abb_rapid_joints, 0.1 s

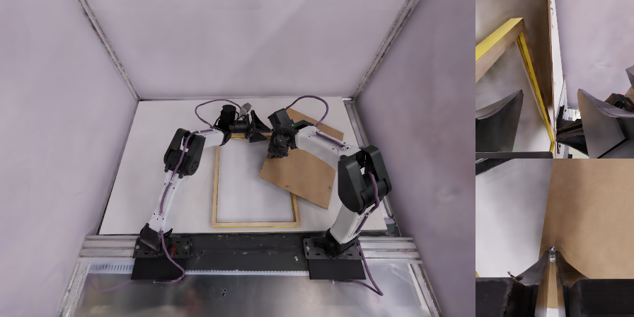R joints 27 104 76 -37 3 41, 354 -107 87, 40 13 -90, -19 -95 -23, 7. L joints -25 148 102 26 54 -67, 468 -90 80, 15 -97 -19, -11 -21 97, 65. Camera -120 10 856, 51 3 -86, 1 -100 -3
T_ROB_R: MoveAbsJ [26.8,104.1,75.6,-36.9,3.4,40.8], vmax, fine, tool0;
T_ROB_R: g_MoveTo 7.3;
T_ROB_L: MoveAbsJ [-25.2,147.8,102.4,26.0,54.1,-66.6], vmax, fine, tool0;
T_ROB_L: g_MoveTo 64.6;

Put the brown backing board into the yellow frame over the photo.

T_ROB_R: g_MoveTo 0.0;
T_ROB_L: MoveAbsJ [-25.8,148.7,103.7,25.4,53.1,-66.9], vmax, fine, tool0;
T_ROB_L: g_MoveTo 65.6;
